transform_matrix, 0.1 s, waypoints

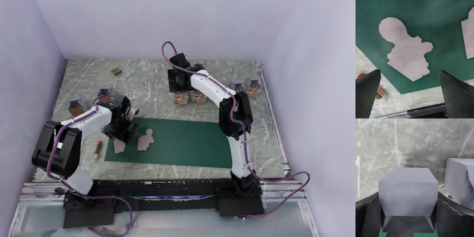R 470 -86 107, 55 5 -83, 8 -100 -1, 63. L 246 198 41, 12 -7 -99, -48 -88 1, 85. Camera -160 24 952, 48 -9 -87, -8 -100 6
right matrix: 0.831 0.080 0.551 0.470 0.063 -0.997 0.051 -0.086 0.553 -0.008 -0.833 0.107; gripper: 0.063
left matrix: 0.872 -0.475 0.118 0.246 -0.470 -0.880 -0.073 0.198 0.139 0.008 -0.990 0.041; gripper: 0.085

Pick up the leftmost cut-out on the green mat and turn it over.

right matrix: 0.815 0.071 0.576 0.475 0.057 -0.997 0.042 -0.087 0.577 -0.001 -0.817 0.110; gripper: 0.052
left matrix: 0.869 -0.480 0.122 0.246 -0.474 -0.877 -0.071 0.199 0.141 0.004 -0.990 0.041; gripper: 0.086
